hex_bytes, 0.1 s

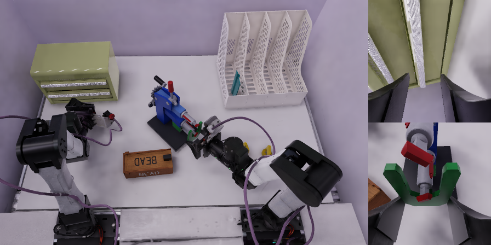R 59 861 448, -69 17 71, 72 0 69, 64. L -398 879 592, -7 25 97, 2 97 -25, 46. Camera 952, 2 86 51, 100 -2 0

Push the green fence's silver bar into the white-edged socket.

8067FC80780080080085A800800800800800800785
